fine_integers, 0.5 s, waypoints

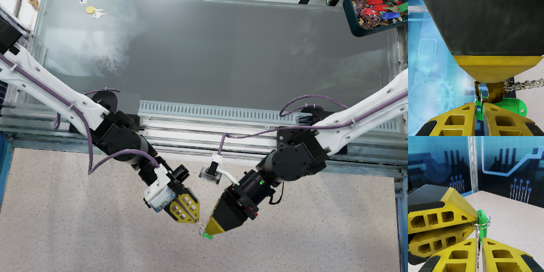R 219 -12 223, 69 72 -1, 72 -69 -4, 2. L 237 24 231, 73 -68 -3, -2 1 -100, 5. Camera 168 4 752, -20 -2 -98, -8 100 0
21896,-1250,22323,-17531,-7150,-17143,161,23739,2448,23112,-7720,17628,-17206,549

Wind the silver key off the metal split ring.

22060,-1250,22318,-17479,-7145,-17122,1452,24108,2725,23205,-7669,17615,-17315,0
